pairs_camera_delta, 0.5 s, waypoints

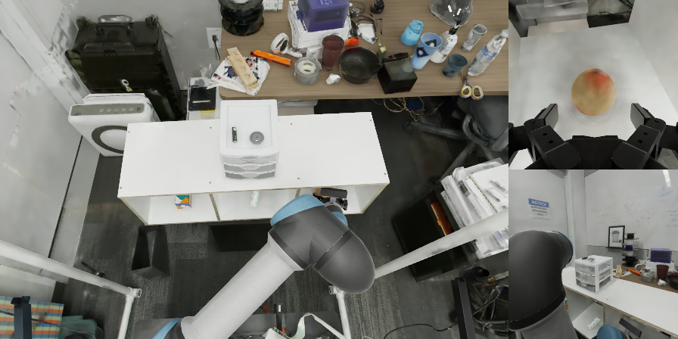R 290 109 1310, 11 -25 96, 99 13 -8, 85. Camera 1303, 0 -45 -89

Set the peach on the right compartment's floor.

done
